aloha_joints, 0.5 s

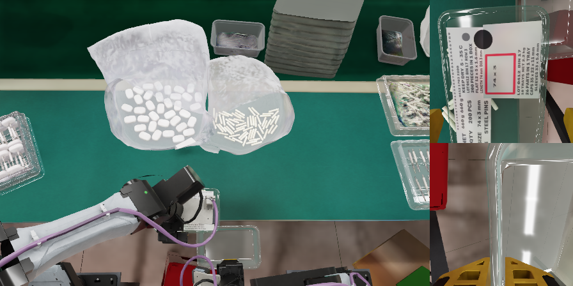R joints 97 119 43 -23 30 8, 52 -71 -78, 51 -7 -86, 86 5 51, 7. L joints -55 88 52 -37 3 38, 175 52 65, 13 -25 -96, -99 3 -14, 93. Camera 8 4 869, 40 -4 -91, -1 -100 3
[-0.952, 1.541, 0.908, -0.654, 0.046, 0.663, 1.00, 1.695, 2.071, 0.747, -0.405, 0.520, 0.135, 0.07]

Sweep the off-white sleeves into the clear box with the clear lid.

[-1.093, 1.455, 0.760, -0.443, -0.187, 0.586, 0.95, 1.761, 1.893, 0.482, -0.265, 0.509, 0.226, 0.00]
